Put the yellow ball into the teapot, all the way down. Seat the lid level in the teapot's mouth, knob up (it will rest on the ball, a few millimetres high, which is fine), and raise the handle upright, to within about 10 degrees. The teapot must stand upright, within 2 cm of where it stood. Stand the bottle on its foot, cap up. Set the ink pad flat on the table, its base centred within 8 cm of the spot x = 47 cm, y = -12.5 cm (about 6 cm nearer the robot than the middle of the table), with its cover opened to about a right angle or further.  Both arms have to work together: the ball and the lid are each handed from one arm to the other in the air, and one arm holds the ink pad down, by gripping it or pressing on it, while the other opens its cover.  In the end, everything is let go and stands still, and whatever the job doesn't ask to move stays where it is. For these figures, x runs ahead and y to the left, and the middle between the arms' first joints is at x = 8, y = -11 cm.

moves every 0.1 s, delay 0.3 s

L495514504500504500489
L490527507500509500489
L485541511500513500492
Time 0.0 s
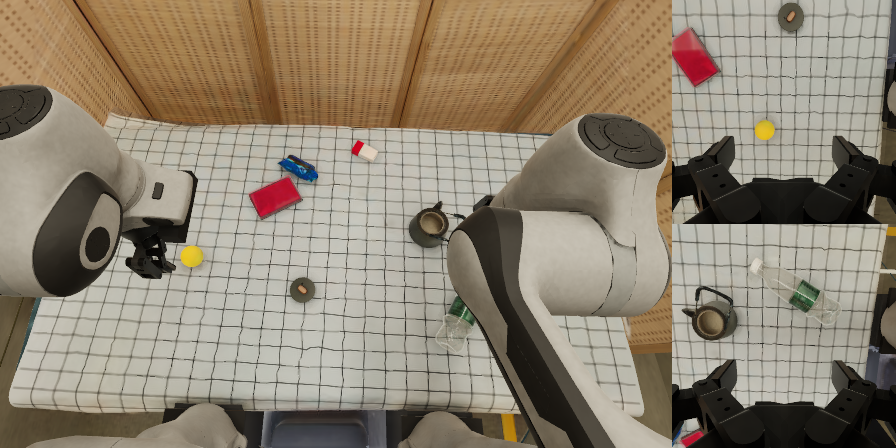C567 R562648294500600499499499400085e559562177 L437645300501600502496502400085e433561181

L486539509499511501500
L485543509498512501500
L485544511499514502500
L483548513499516502500
L486540510499512501500
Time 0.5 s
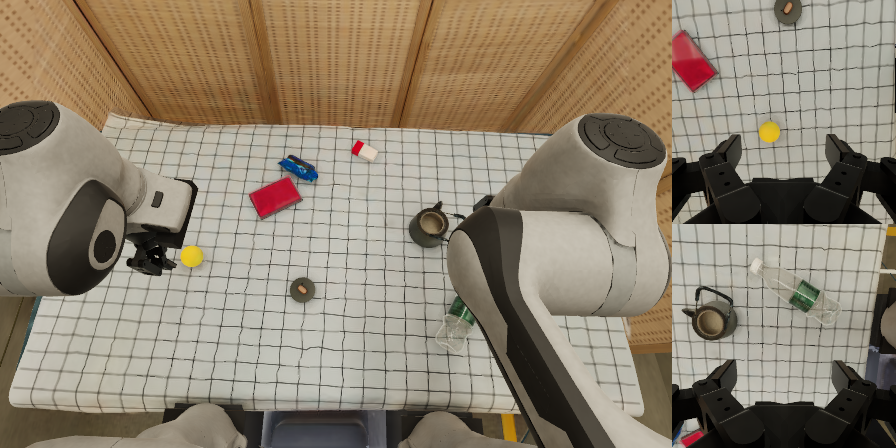C567 R562648294500600499499499400085e559562177 L434654302502600502486502401074e432559186

L487541510499513501500
L486543511499514501500
L485548512499516501500
L488540509499512501500
L487542510499513501500
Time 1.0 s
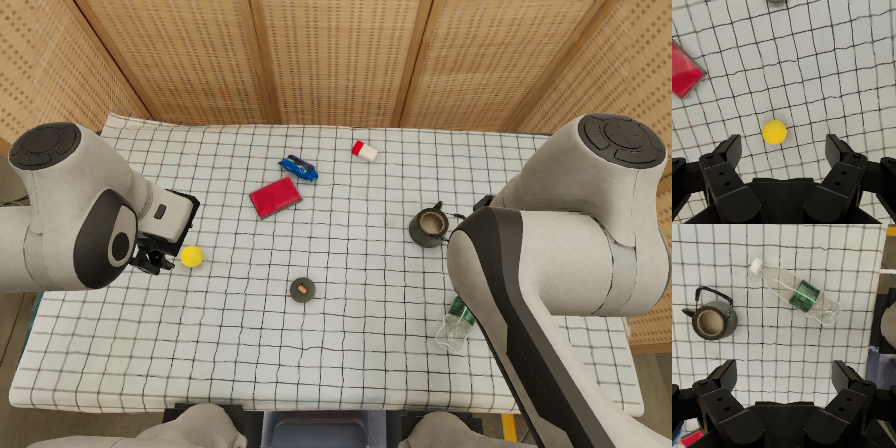C567 R562648294500600499499499400085e559562177 L428667306502600502471502404074e431556196

L487544511499514502500
L485548513499516502500
L488541509499513502500
L488541509498512502500
L488537509499512501500
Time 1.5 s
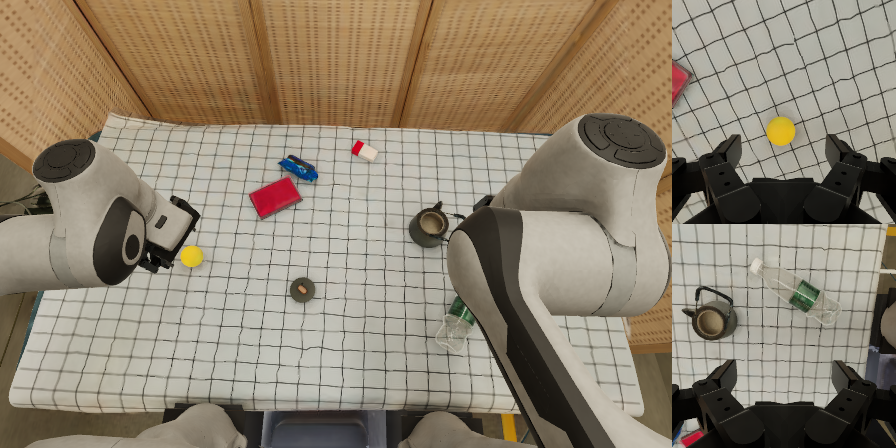C567 R562648294500600499499499400085e559562177 L424680310502600502456502410074e430554209

L489534510499511501500
L489531510499510501500
L492525510499507501500
L495521509499506500500
L496519509500505500500
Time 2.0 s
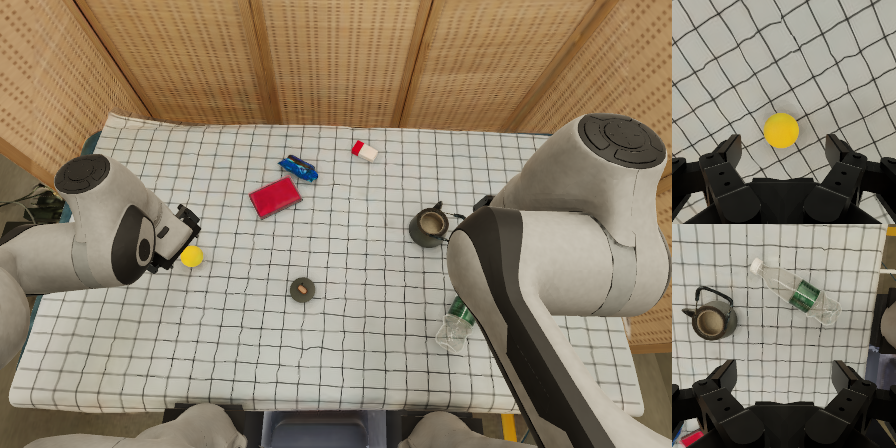C567 R562648294500600499499499400085e559562177 L420692311500600501445501417074e430554223

L497517508500505500500
L497516507500504499500
L497516506499504499500
L497516506500503499500
L497515506500503500500
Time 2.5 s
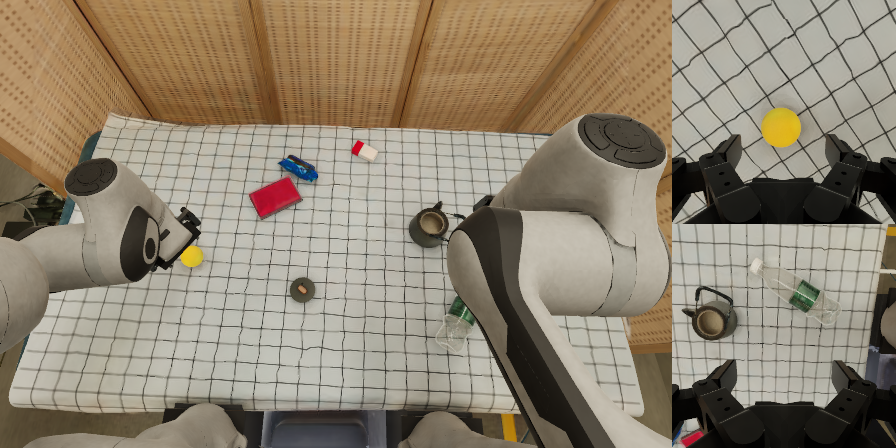C567 R562648294500600499499499400085e559562177 L418697313500600500439500420074e430554230

L499512505
L500509504
L500507504
L500506504
L500506503
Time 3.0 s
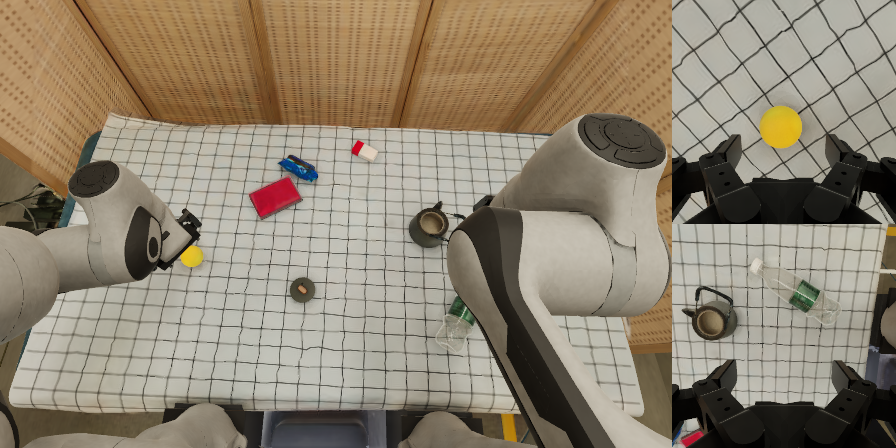C567 R562648294500600499499499400085e559562177 L417700314500600500437500422074e430555234

L500505503
L500504502
L500502501
hold
hold
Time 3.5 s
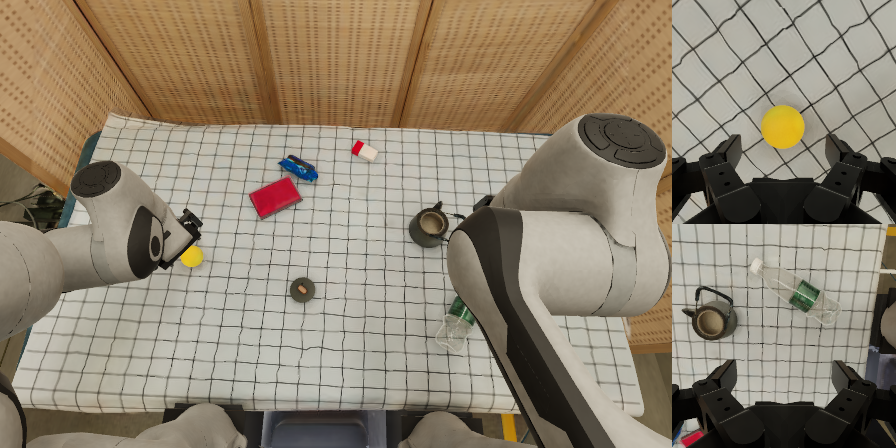C567 R562648294500600499499499400085e559562177 L417701315500600500437500423074e431555236

hold
hold
L501509499
L501516500
L501522499
L501525498
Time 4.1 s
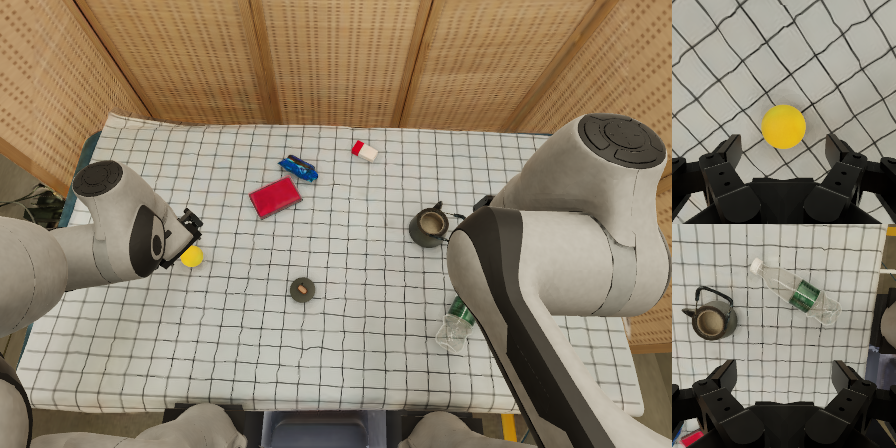C567 R562648294500600499499499400085e559562177 L417702315500600500437500423074e431556238

L501520498
L501517499
L502513500
L503511501
L503511501
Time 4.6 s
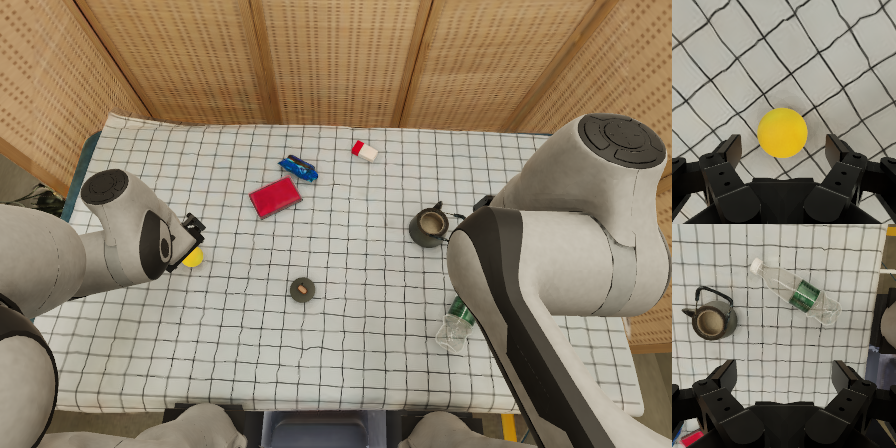C567 R562648294500600499499499400085e559562177 L416708315500600500437500422074e432558243

L503511501
L502512501
L502509501
L502507501
L501504502
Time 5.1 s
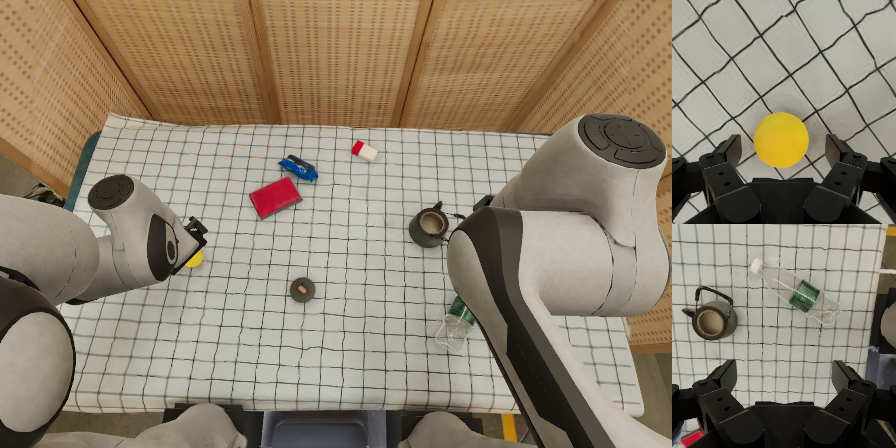C567 R562648294500600499499499400085e559562177 L416712315500600500437500422074e433559247

L501502502
L501501501
hold
hold
hold
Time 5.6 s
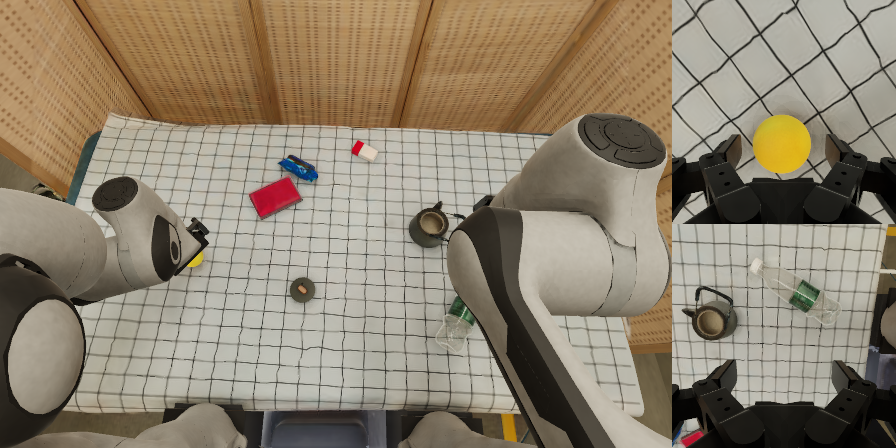C567 R562648294500600499499499400085e559562177 L417713315500600500437500423074e433560249

hold
hold
hold
hold
hold
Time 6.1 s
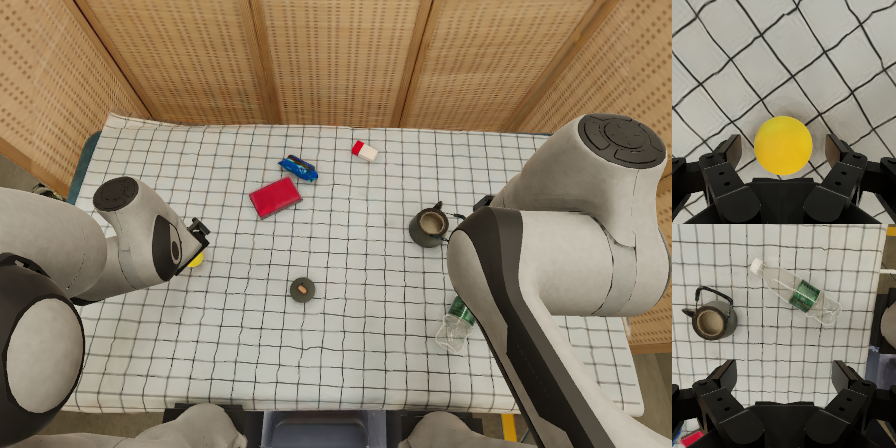C567 R562648294500600499499499400085e559562177 L417713315500600500437500422074e433560249

R496503503502494502487 L500500500500500500460
R492506505504488503487 L500500500500500500460
R488509508505483505490 L500500500500500500460
R485512509506480507500 L500500500500500500460
R484514508506479508500 L500500500500500500460
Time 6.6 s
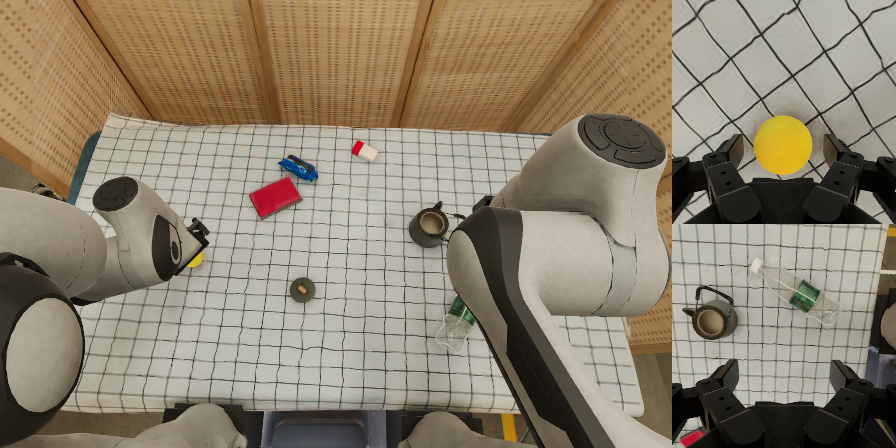C567 R561648295500600499502499400073e560562177 L417713315500600500437500422062e433560249

R484515508506479508500 L500500500500500500460
R485515508506480507500 L507486500499499498461
R486514507505482507500 L513473500498498496461
R487513506504484506500 L517463499498497495461
R488512506504485506500 L531463497496495491490
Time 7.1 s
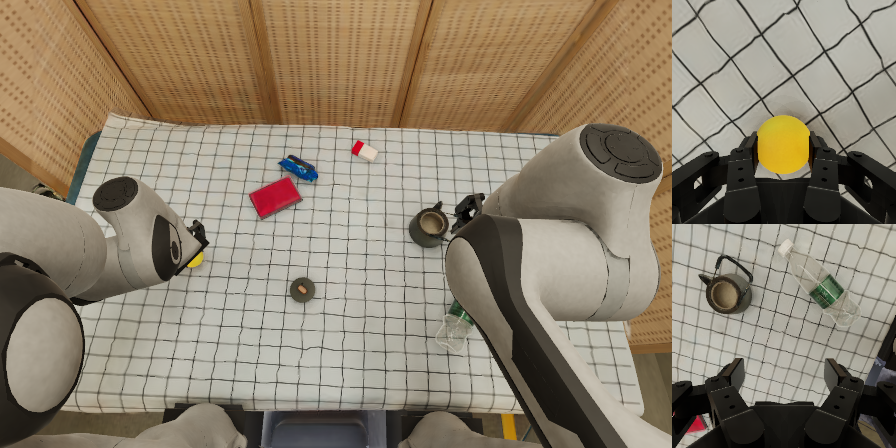C567 R557651298493600506526507404072e564562178 L417713315500600500437500423039e433559248

R488512507504485506500 L543468495495493488490
R488512508504486506500 L552475493494491485490
R488513508504486506500 L557480492493491484490
R488513507504485506500 L557483492493492484490
R488513507504485505500 L555484493493493484490
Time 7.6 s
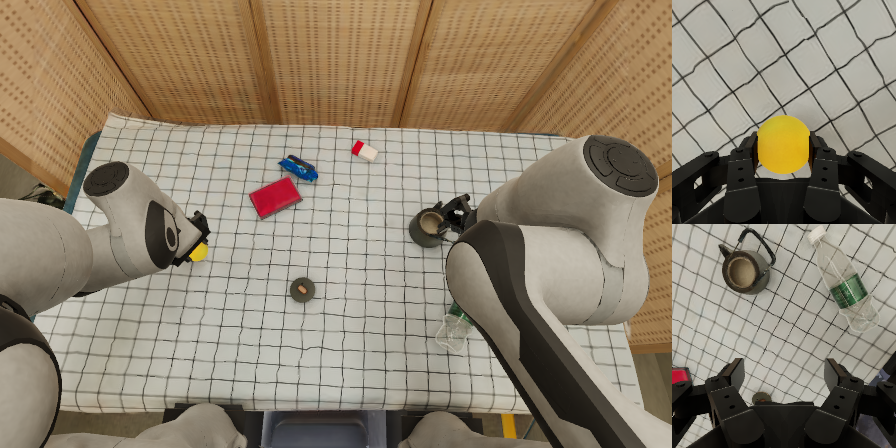C567 R553653300486599509543514411072e568561179 L425705316510600498442504419039e433557242

R488513507504485505500 L555483494493493483490
R488513507504485505500 L555483494493493483490
R488513507504486506500 L554482495493493483490
R488513507504486506500 L554482495494493483490
R488513508504486506500 L555482495494493483490
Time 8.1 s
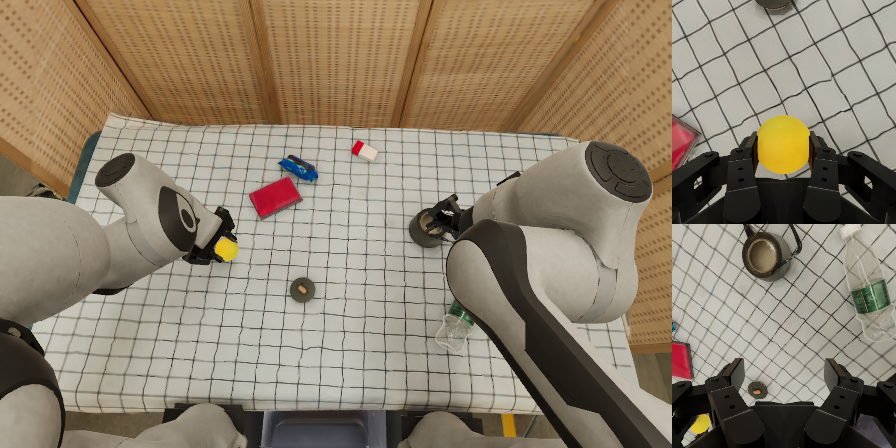C567 R550656303479597510557521421072e572561182 L445701315529596493452508412039e435556240

R489512507504486505500 L554483494494493483490
R488512508504485505500 L555483494493493483490
R488513508504485505500 L555483495493493483490
R488513508504485505500 L554484496493493483490
R489512508504486505500 L555485496493494483490
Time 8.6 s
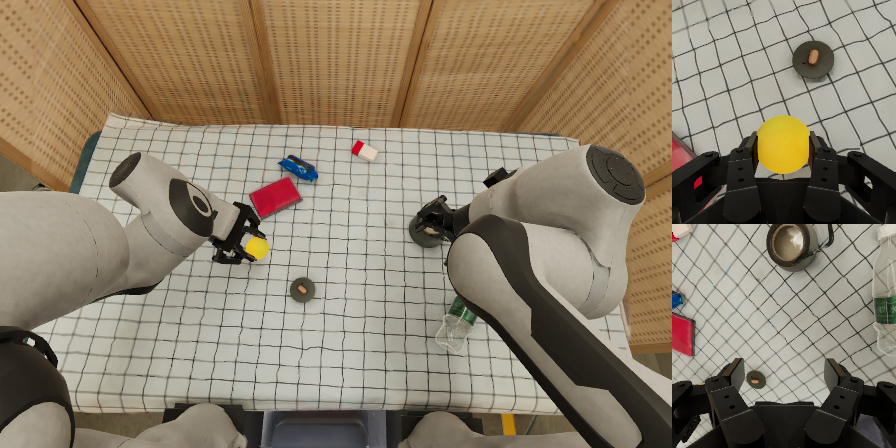C567 R546658305472595511568528433072e576560185 L463698315547588492464511407039e437557240

R489512508504486505500 L555486496493494483490
R490511509504486505500 L554487496493494484490
R490511509504486504500 L554487497493494484490
R490511510504486504500 L554486497493494483490
R490510511504486504500 L554486497494494483490
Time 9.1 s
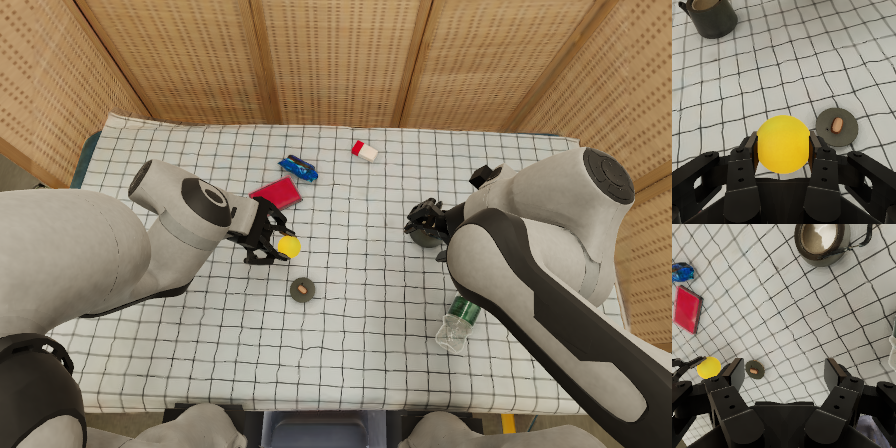C567 R543661306464593510577535447072e579559190 L482693315564576493477511403039e439557241

R490510511504486504500 L554486497494494483490
R490510512504485504500 L554486497494494483490
R490510512504486504500 L554486497494494483490
R490512512504485504500 L554486498494494483490
R489513513505484504500 L554485498494494483490
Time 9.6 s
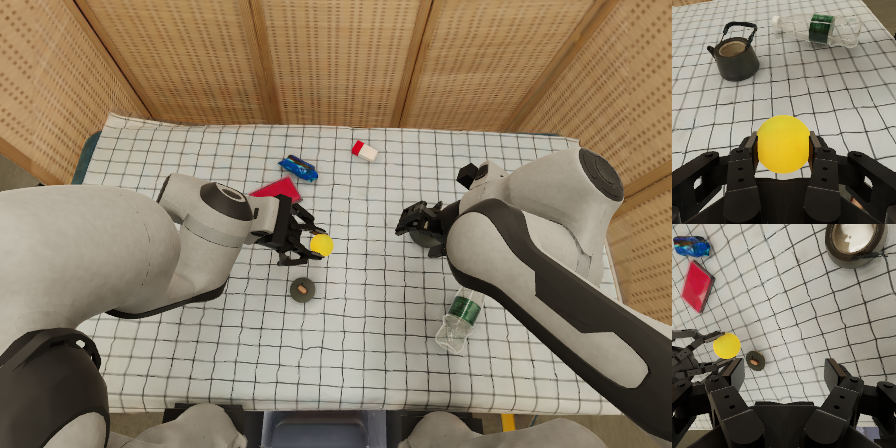C567 R539663308458590508583542463072e582558196 L500690314578563496489508401039e442558244

R491512512504486504500 L545487498495496486490
R489515512505485504500 L541488498495496487490
R486517513505483504500 L538488499496497487490
R483523513505483504500 L528489499497498490490
R480528513505483503500 L519492498498500493490
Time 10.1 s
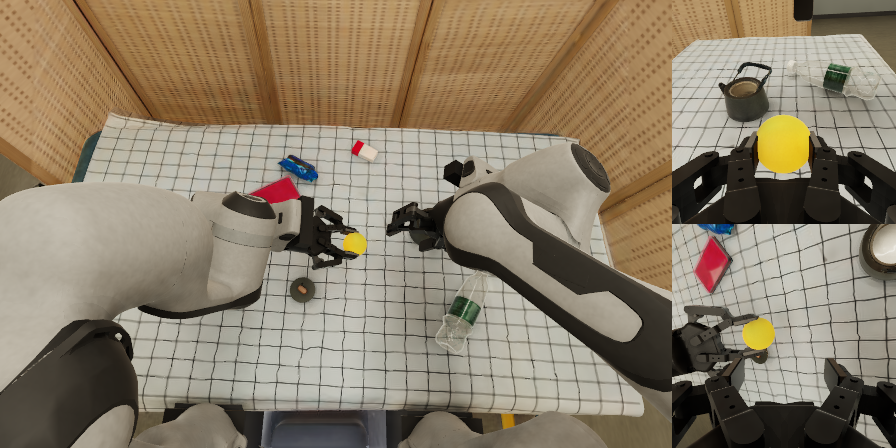C567 R535666310452587504585548481072e583557204 L516687314587549501499502400039e445560247

R482532511504488501500 L511493498499501495490
R484532509503492500500 L507492498499501496490
R490525508501496499500 L507492498500501496490
R493522507 L506491498500502496490
R494519507 L505493498500502497490
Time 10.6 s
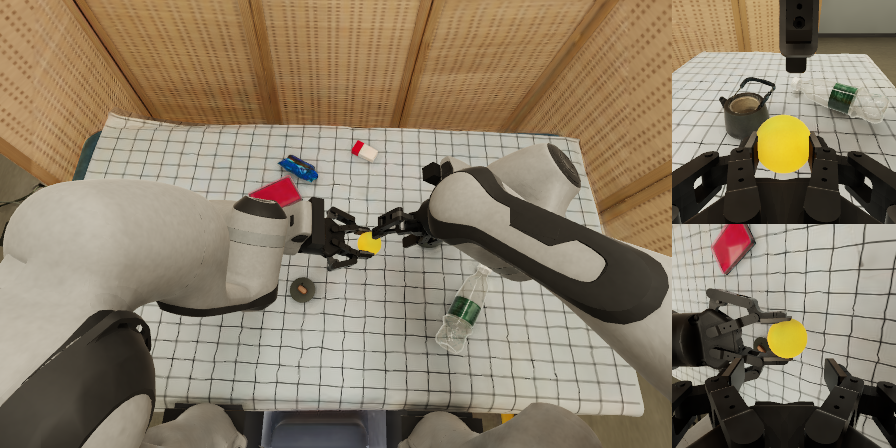C567 R528673312446584500584554499072e580556214 L522686314590543502503500400039e447561249

R494518506 L503495499
R496516505 L501498499
R497515504
R497514505
R497513505
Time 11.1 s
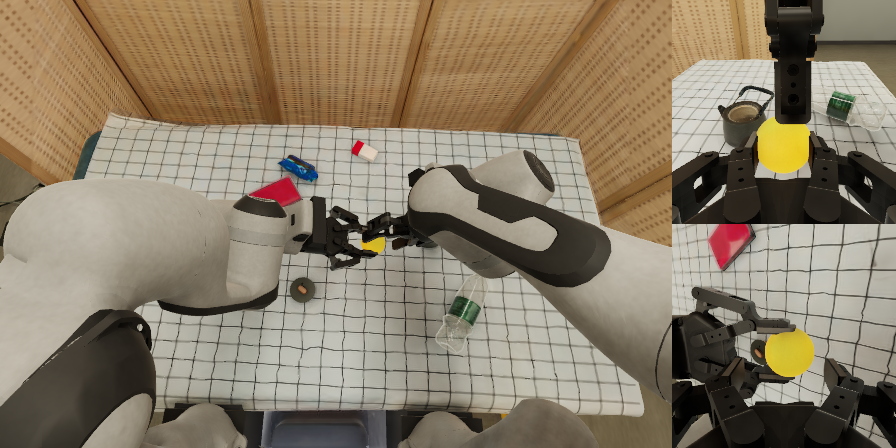C567 R525679313446584499584554500072e575555221 L524684314592540501501500400039e447561249

R496513505
R496514504
R498512504
R500510504
R501507504
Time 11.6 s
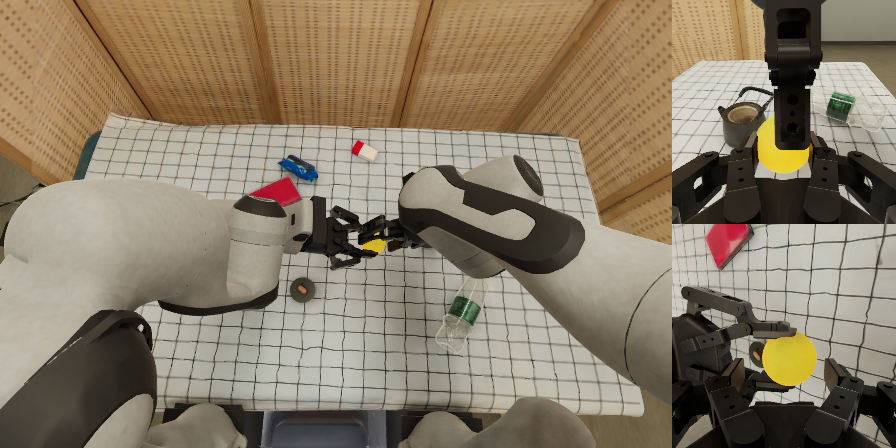C567 R523682313445584498584555500072e572555224 L524684314592540501501500400039e447561249

R502505505
R501505504
R501504503
R501504502
R500502501
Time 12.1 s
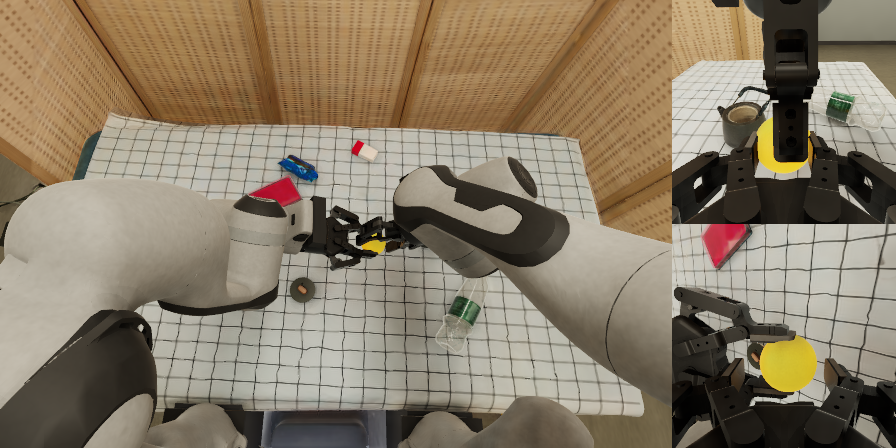C567 R522683313446584499584554501072e570555225 L524684314592540501501500400039e447561249

hold
hold
hold
hold
hold
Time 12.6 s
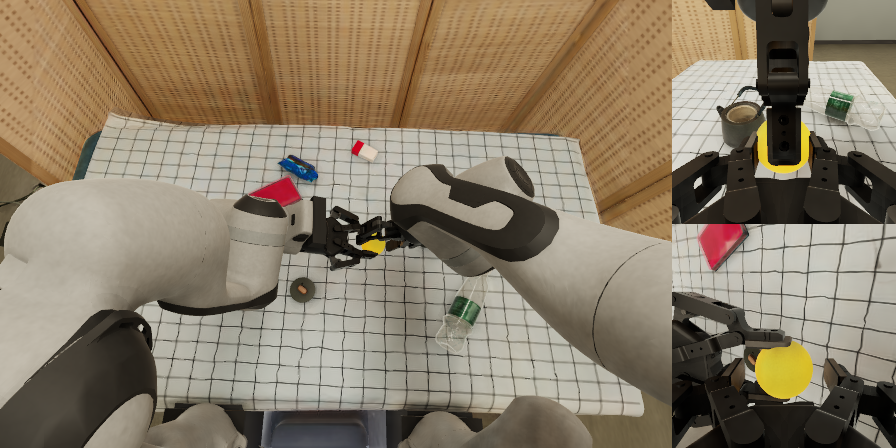C567 R523685314447585499585553501072e569555227 L524684314591540501501500400039e447561249

R500499499500500500460
R500499499500500500460
R500499499500500500460
R500499499500500500460
R500499499500500500460
R500499499500500500460
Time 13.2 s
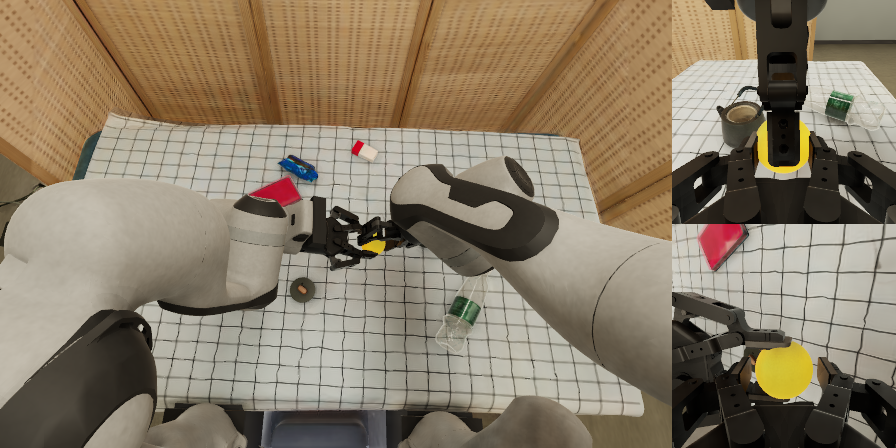C567 R523685314447585499585553501051e568555227 L524684314591540501501500400039e447561249

R500500499500500500463
R500500499500500500463
R500500499500500500463
hold
hold
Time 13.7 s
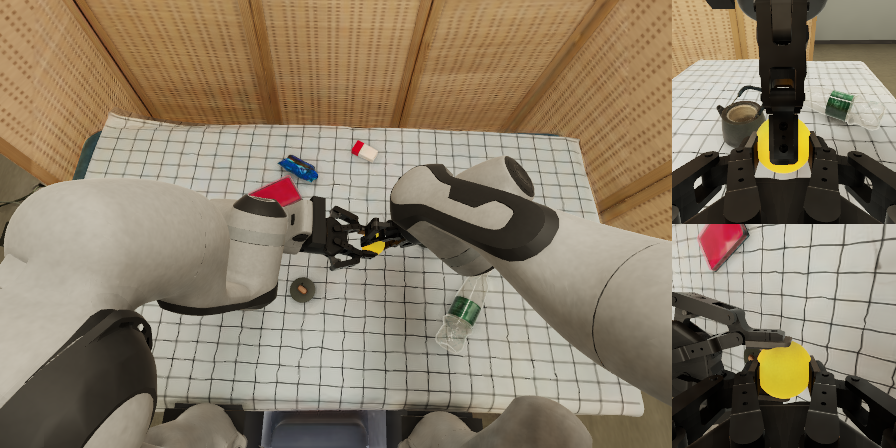C567 R523684314447585499585553501038e569555226 L523684314591540501501500400039e447561249

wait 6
L500499500500500500539
L500499500500500500539
L500499500500500500539
L500499500500500500532
L500499500500500500524
L500499500500500500515
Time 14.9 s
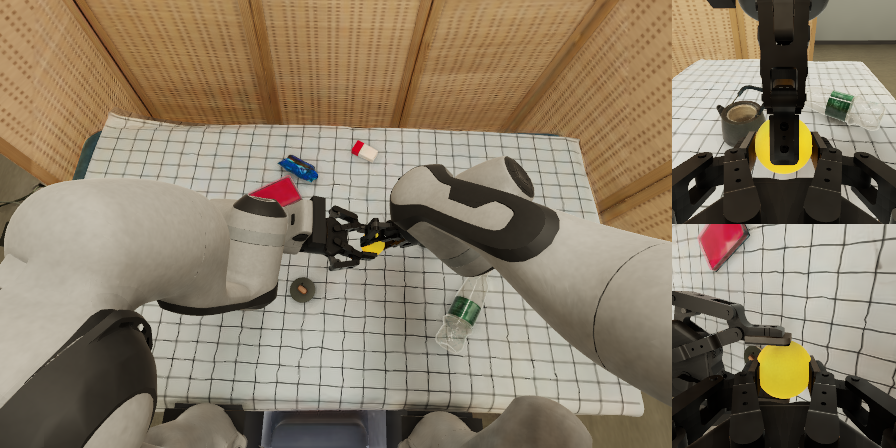C567 R522684314447585499585553501038e569555226 L523684314591540501501499400054e447561249

L500500500500500500507
hold
hold
hold
hold
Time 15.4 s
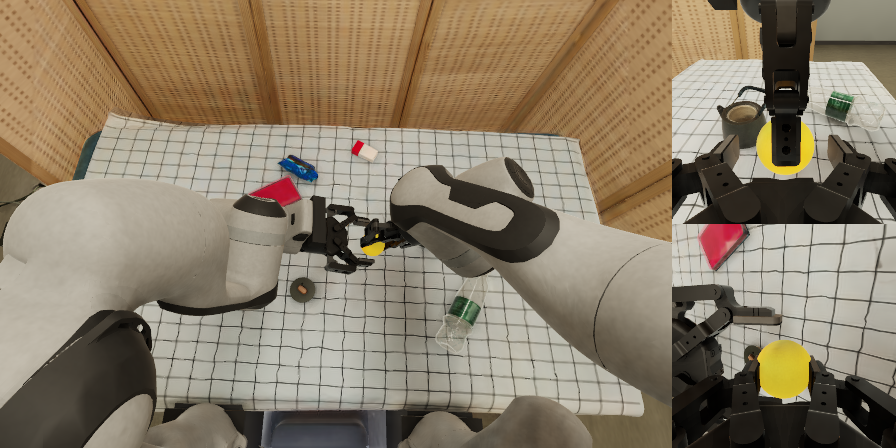C567 R523685314447585499585553501038e569555226 L524684314591540501501499400077e446561249

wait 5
L486494500
L473488500
R512495505500500496490 L460488497500503500500
R525491510500501493490 L451490494501505500500
R525490512500501493490 L458493493501505499500
R530493517501502491490 L465504489500509499500
R533499520500501488490 L471514485500513499500
R534504521499501485490 L475520485500515499500
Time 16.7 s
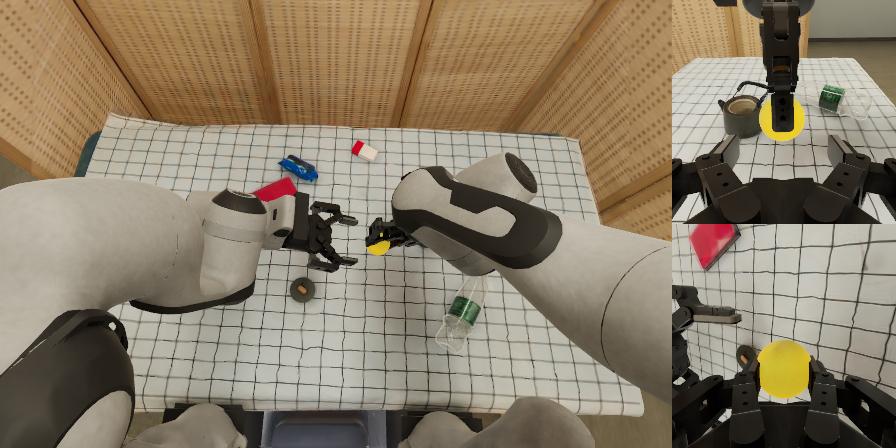C567 R528683315452588499588548501038e569555225 L511682313591542496496500400077e443560248

R538508524499501483490 L475527487501517499500
R541512526498501481490 L475531490501518499500
R541514526498501481490 L476532492502518499500
R543515527498501480490 L476533493502519498500
R544515528498501479490 L475534493502519498500
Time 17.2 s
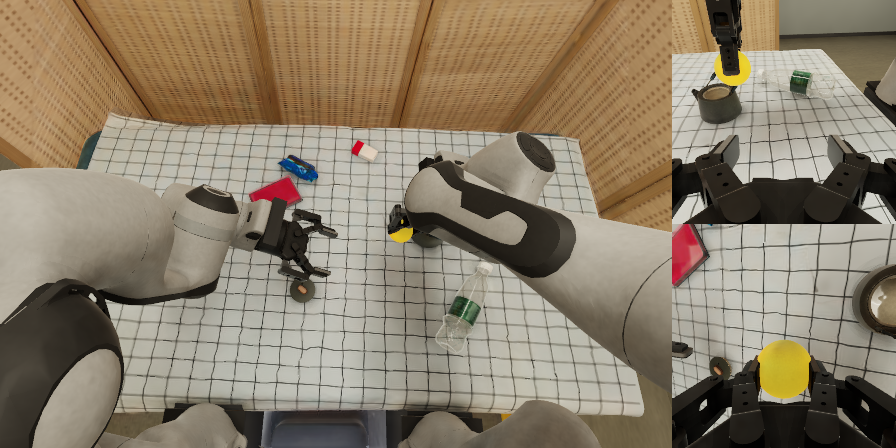C567 R540682322466594502594534500037e569555226 L501687306588542479478498402077e440561252

R542514528498501480490 L476532494501519497500
R537517526498501482490 L477532495501518497500
R532520523498501485490 L479530496501516497500
R527521520498501487490 L481527497501515497500
R523521517498500488490 L484523498501513497500
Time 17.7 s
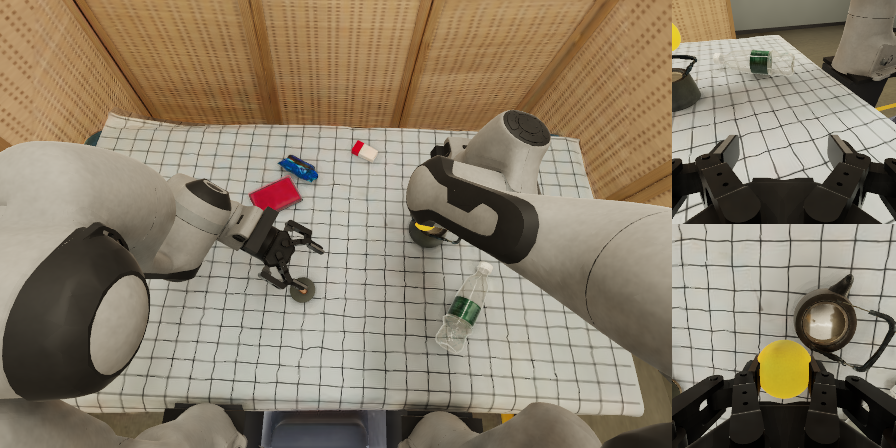C567 R555685330487599501599513499037e562555232 L491697300581543460456498410077e440567262

R517517513499500491490 L489517501501509497500
R512516510499500493490 L491514502502507497500
R508515508499500495490 L492512502502507497500
R506514507499500497490 L492511501502506498500
R504514507 L492511501501506498500
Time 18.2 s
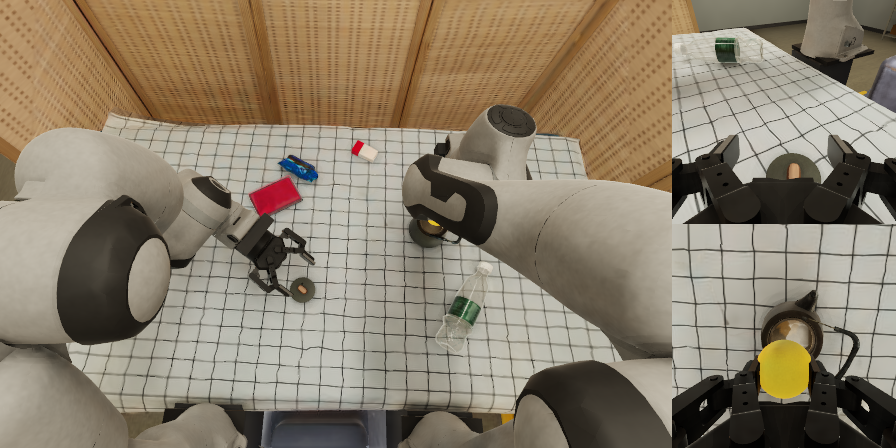C567 R561690334497600500600503498037e555557239 L485704298574543449444497417077e440573269

R503514507 L493511501501506497500
R503514507 L493511501501506497500
R503513507 L494510502501505497500
R503511507 L495508503501504497500
R503508507 L497506504501502497500
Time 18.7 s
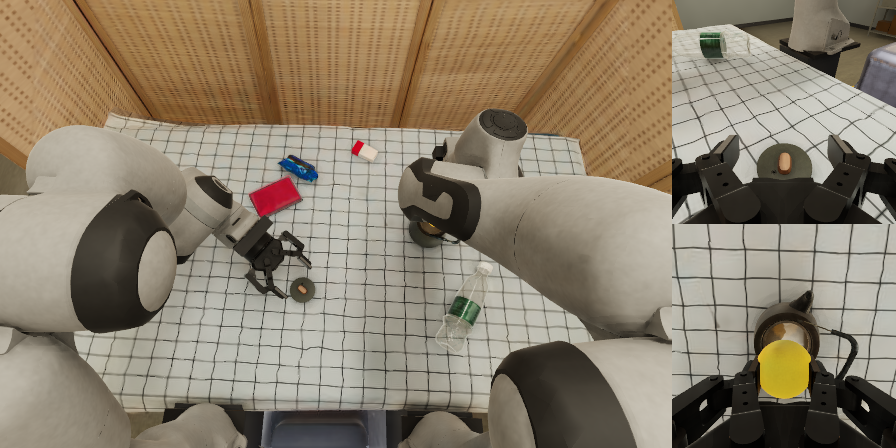C567 R562693334499600500600501497037e552559242 L483706296571543444439497421077e440574272

R503506507 L498505504501502497500
R503505506 L498504504501501497500
R503505506 L499504504501501497500
R503505505 L499504504
R502504504 L500503503
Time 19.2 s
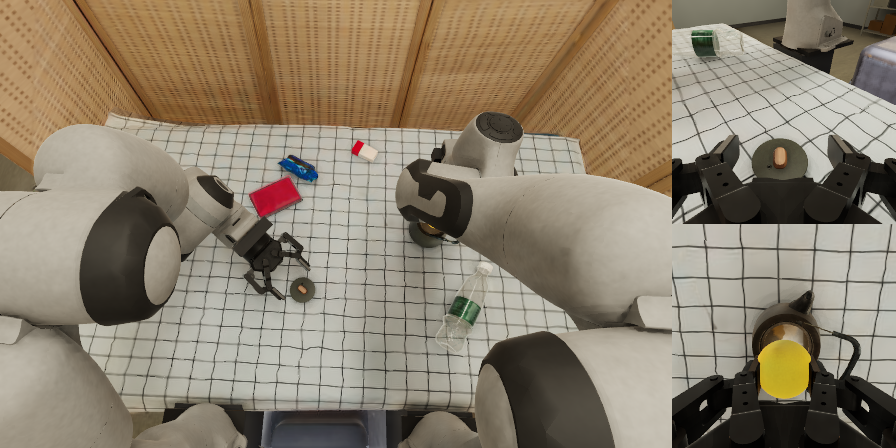C567 R562695334499600500600501497037e551559243 L482707296569543442437498422077e440576273

R501503503 L501502502
hold
hold
hold
R500498499
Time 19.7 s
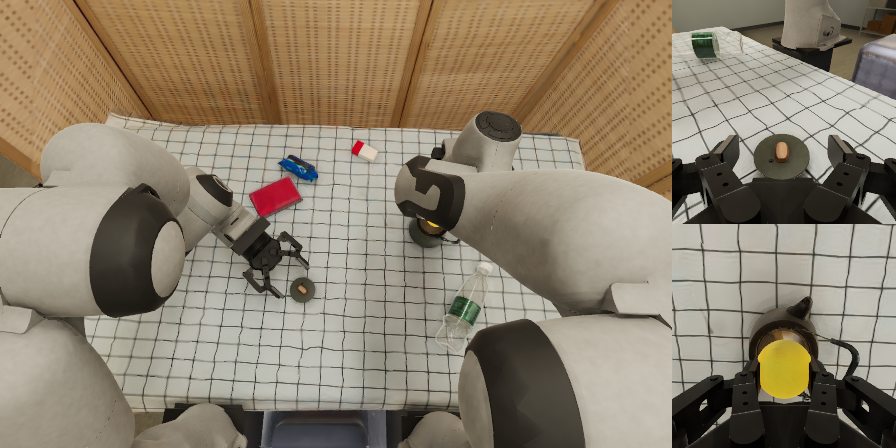C567 R563697336500600499600500498037e549560245 L481708297570542442436500423077e440577275

R499498498
R499498498
R499498498
R499498498
R499498498
R499498498
R499498498
R499499498
R500500498
R500500497
R500501497
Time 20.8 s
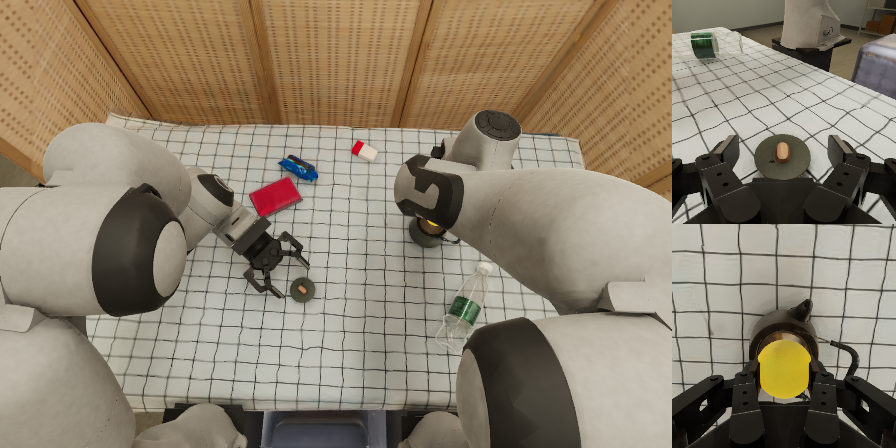C567 R563696336500600500600500498037e549560245 L482708297570541441436500423077e440578275

R501501498
hold
hold
hold
hold
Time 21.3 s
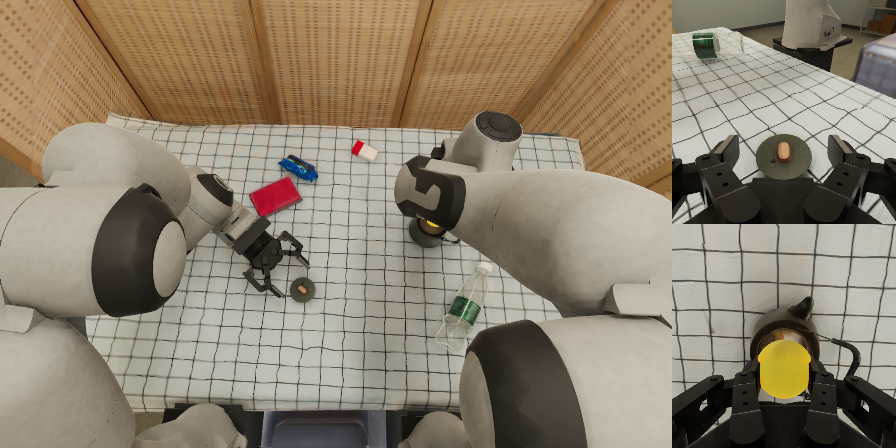C567 R563696335499600500600501498037e549560245 L482708297570542442436500423077e440577275

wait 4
R500503501 L503506498
R500507500 L505511496
R500507500 L505512496
R500510501 L506516497
R500512501 L505518498
R500512502 L504518499
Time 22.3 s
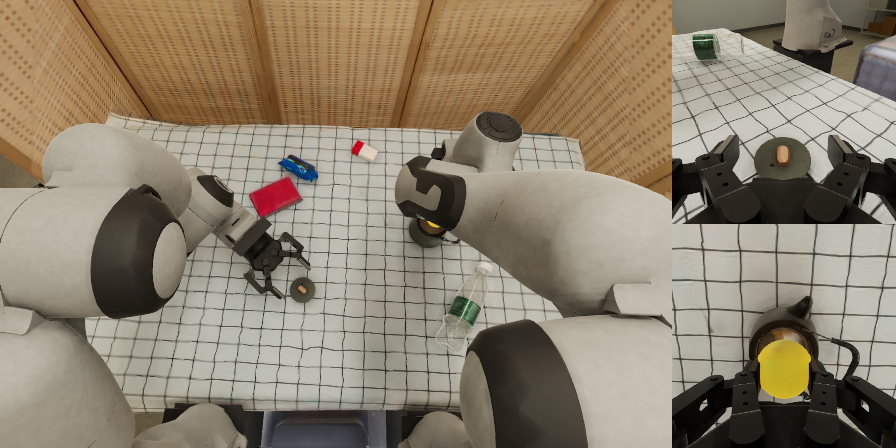C567 R563697335500600500600500498037e549560245 L483708296570541442437499423077e441577275

R499513502 L503519500
R499513503 L503519500
R499513503 L503520501
R500513503 L502520502
R500513503 L502517503
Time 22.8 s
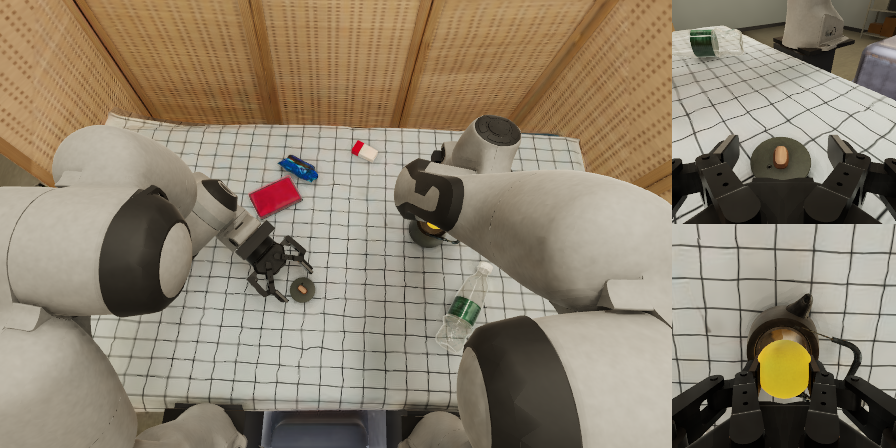C567 R563698335500600500600500498037e549561246 L484711295570541442437498422077e442578275

R500512503 L502515503
R500510503 L502513504
R499509503 L503511505
R499508503 L503511505
R499507504 L503511505
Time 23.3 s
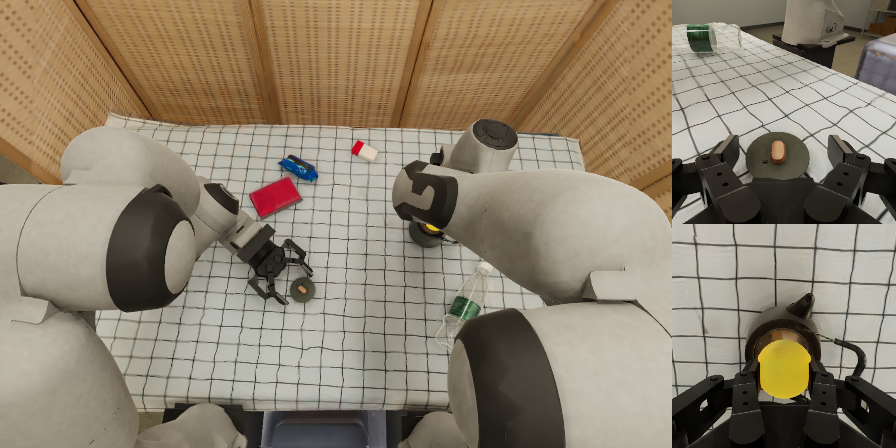C567 R563700334500600499600500498037e548562248 L483713294570541442437498422077e442580277

R500506503 L502510504
R501504503 L501508503
R501502503 L499504502
R500500504 L499501502
R500498503 L498498502
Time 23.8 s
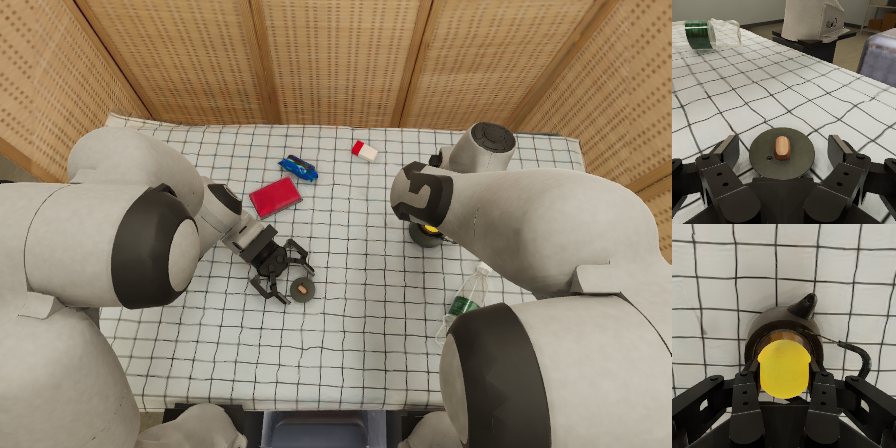C567 R563702334500600500600500498037e547562249 L484715295570542442436499423077e442581278

R499498502 L499497501
L499497500
L500497499
R500500498 L500497498
R500500498 L500497498
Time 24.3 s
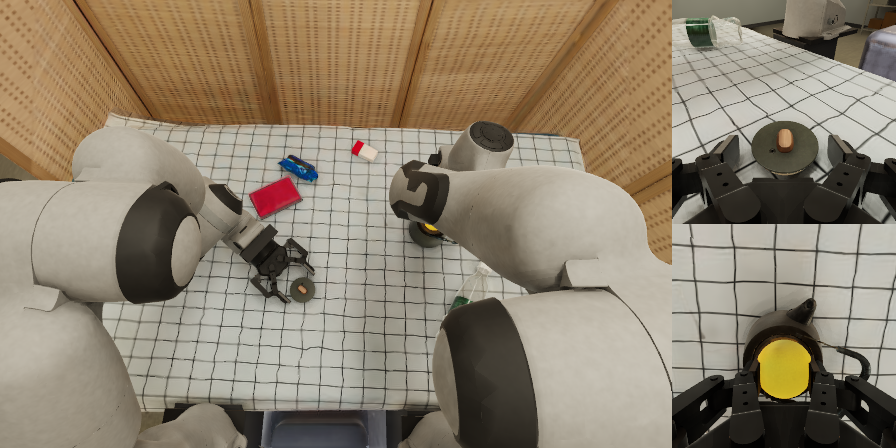C567 R563702336500600500600500498037e546563250 L484716296570542442437500423077e442582279

R500500498 L500497498
R499500498 L500497498
R499500498 L500497498
R499500498 L499497498
R499500498 L499498498
R500500498 L499498498
L499498498
L499499498
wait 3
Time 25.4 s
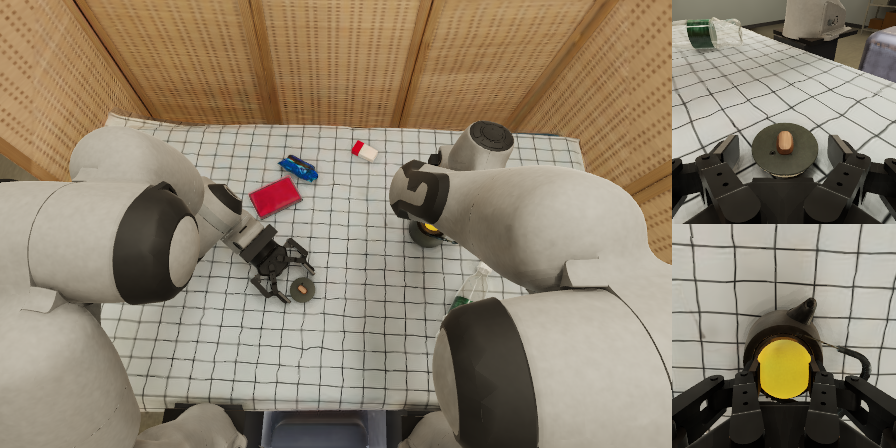C567 R563702335500600500600500498037e546563250 L484716295570542442437500423077e442582278

hold
hold
R499499499500500500523 L499500501500500501460
R499499499500500500523 L499500501500500501460
R499499499500500500523 L499500501500500501460
R499499500500500500517 L499500500500500501460
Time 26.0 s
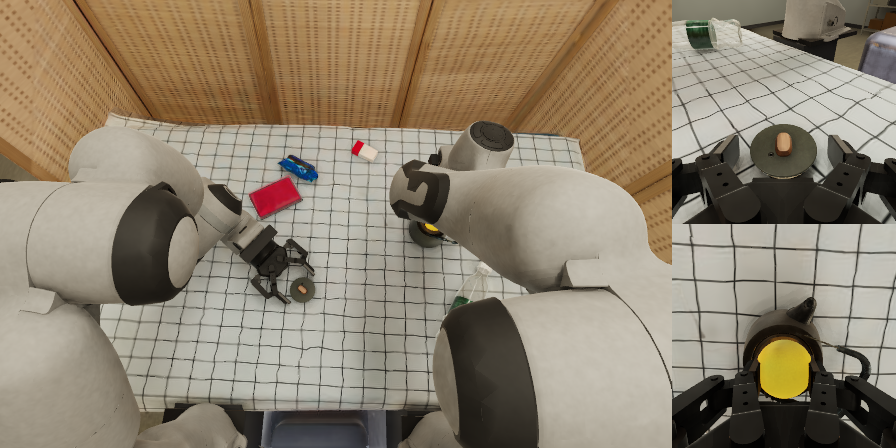C567 R563702335500600500600500498037e546563250 L484715295570542442437500423074e442581278

R499499500500500500509 L499501500500500501460
L499501500500500501460
L500501500500500500460
hold
hold
